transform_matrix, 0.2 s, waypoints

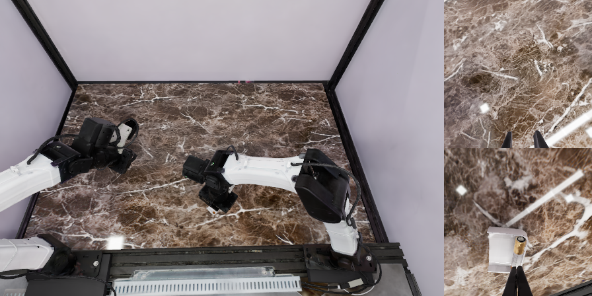R 159 -41 34, -9 3 -100, -61 -79 3, 0. L 294 226 136, 50 -29 -81, -50 -87 0, 21. Camera -114 -30 838, 52 -3 -85, -3 -100 2
right matrix: 0.790 -0.606 -0.088 0.159 -0.607 -0.795 0.028 -0.041 -0.087 0.031 -0.996 0.034; gripper: 0.000
left matrix: 0.707 -0.498 0.503 0.294 -0.406 -0.867 -0.288 0.226 0.580 -0.001 -0.815 0.136; gripper: 0.021

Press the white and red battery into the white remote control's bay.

right matrix: 0.702 -0.712 0.005 0.163 -0.712 -0.702 -0.011 -0.048 0.011 0.005 -1.000 0.037
left matrix: 0.706 -0.498 0.504 0.294 -0.406 -0.867 -0.288 0.226 0.581 -0.001 -0.814 0.136; gripper: 0.020
